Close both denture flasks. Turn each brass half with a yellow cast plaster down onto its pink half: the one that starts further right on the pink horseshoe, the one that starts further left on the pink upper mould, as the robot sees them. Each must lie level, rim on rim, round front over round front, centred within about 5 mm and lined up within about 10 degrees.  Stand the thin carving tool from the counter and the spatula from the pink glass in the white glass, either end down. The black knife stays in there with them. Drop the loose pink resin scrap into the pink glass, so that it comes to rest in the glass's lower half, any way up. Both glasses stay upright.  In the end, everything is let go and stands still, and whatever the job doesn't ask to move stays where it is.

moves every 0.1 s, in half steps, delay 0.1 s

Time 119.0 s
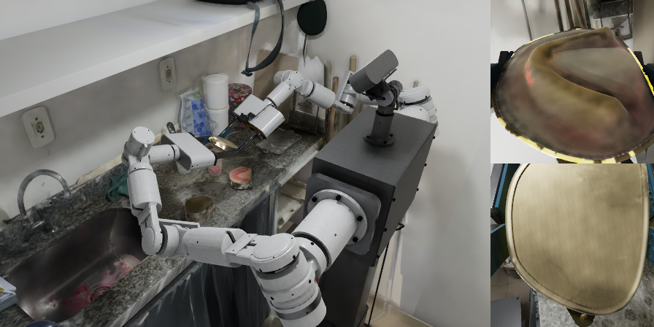C534 R479668529431548446435491575085e588663596 L477666528571527565435491576089e445660415

R500500500500500500460
hold
L500500500500500500514
L500500500500500500506
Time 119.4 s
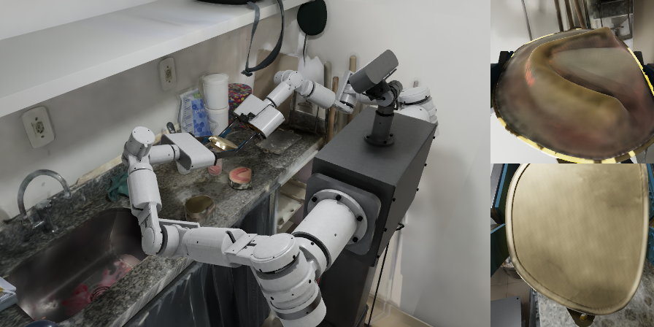C534 R479668529431548446435491575085e588663596 L477666528571527565435491576089e445660415

hold
hold
hold
hold
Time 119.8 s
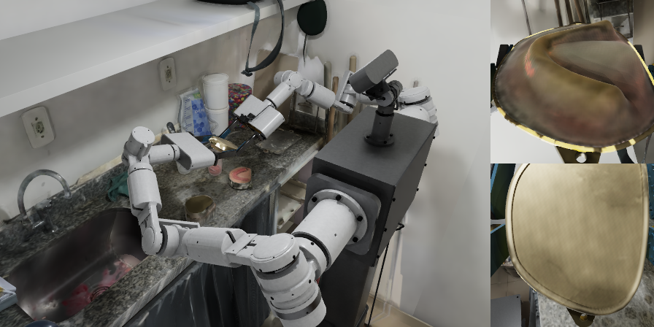C534 R479669529431549447435491575085e588663596 L477666528571527565435491576095e444659414

L476492480e490500483
L436476442502498500500e471492456
L432474432e467490449
L467488467e485492476
L493498494
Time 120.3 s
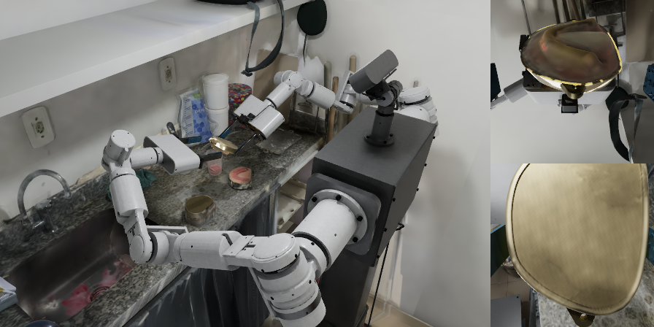C534 R479669529431549446435491575085e588663596 L466662518570526566434490574095e440658408

hold
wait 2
R498504501500500498490e498500500
R497514503500504492490e491500496
R494528507500510484490e484498490
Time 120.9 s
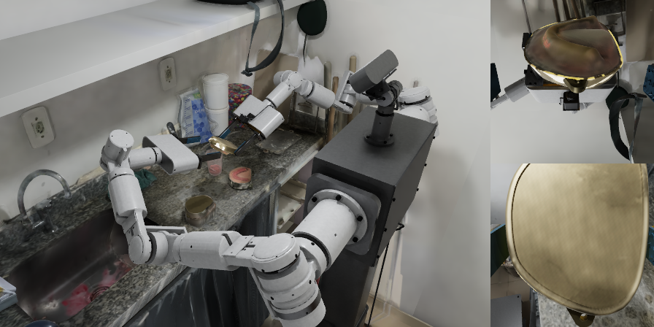C534 R479670530432550447435492576085e588663596 L466661518570526566434490574095e440658407

R491540510501514478490e475496486
R492548517503518472490e467496482
R493556523503524468490e462494477
R495558530504532464490e459492474
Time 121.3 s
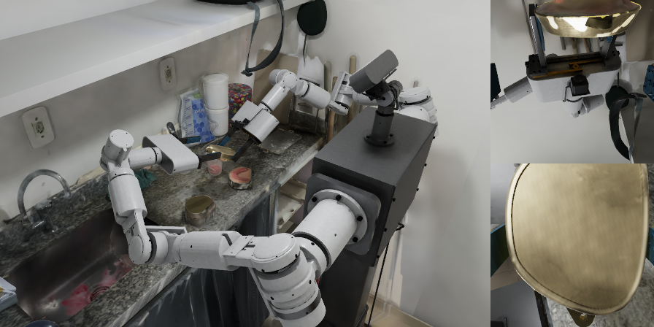C534 R477679533436563456445503584085e582662593 L466661518570526566434490574095e440658407

R498556534505536462490e456488469
R503554540507540463490e454488467
R508548543507546463490e457486465
R514540544508550467490e457486463
